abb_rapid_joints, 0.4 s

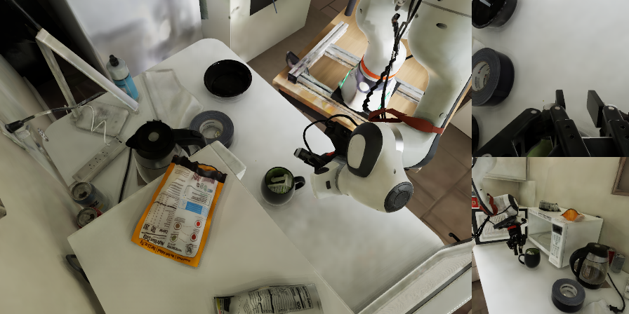R joints 27 13 -10 -138 -36 114 24, 374 -16 134, -26 -67 -70, -40 73 -55, 30. Camera 812 92 922, -35 -29 -89, -64 77 0
MoveAbsJ [27.4,13.3,-10.0,-138.2,-35.7,114.5,24.1], vmax, fine, tool0;
g_MoveTo 30.2;

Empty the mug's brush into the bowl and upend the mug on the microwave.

MoveAbsJ [29.5,24.4,-2.7,-130.8,-40.2,106.3,13.8], vmax, fine, tool0;
g_MoveTo 30.3;
